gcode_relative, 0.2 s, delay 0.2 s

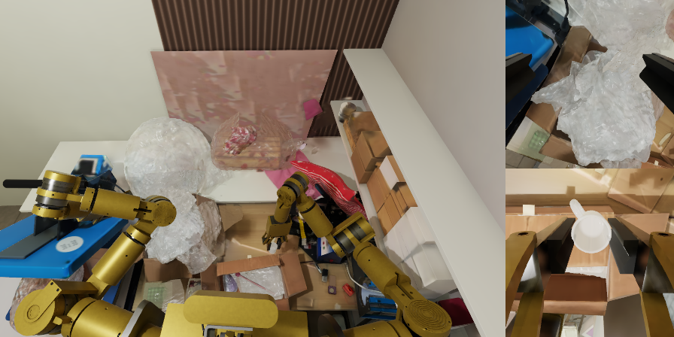R 373 -103 196, -3 5 -100, 21 -98 -5, 31. L 398 477 414, 54 3 -84, 53 -79 31, 91. Camera -102 -38 1292, 63 4 -77, 6 -100 1

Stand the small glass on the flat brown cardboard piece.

T1 G91 G1 X24.1 Y-15.1 Z-38.7 A-2.0 B-0.4 C-1.3 S23.3
